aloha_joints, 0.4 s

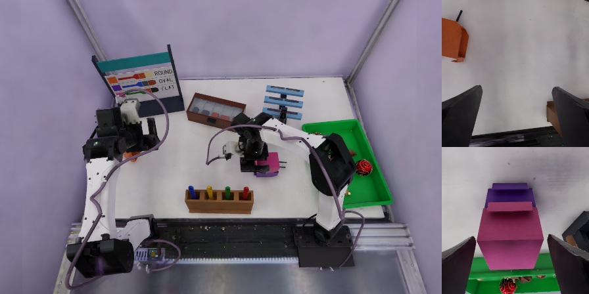R joints 42 109 84 -64 1 -49, 269 -103 86, 0 0 -100, 100 2 1, 87. L joints 6 61 65 -52 12 1, 272 302 241, 67 -13 -73, -5 -99 14, 87. Camera -157 29 973, 48 2 -88, 0 -100 -3
[0.112, 1.068, 1.142, -0.905, 0.218, 0.025, 1.00, 0.726, 1.902, 1.460, -1.112, 0.025, -0.858, 1.00]

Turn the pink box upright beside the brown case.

[0.112, 1.068, 1.142, -0.905, 0.218, 0.025, 1.00, 0.725, 1.900, 1.433, -1.093, 0.025, -0.859, 1.00]
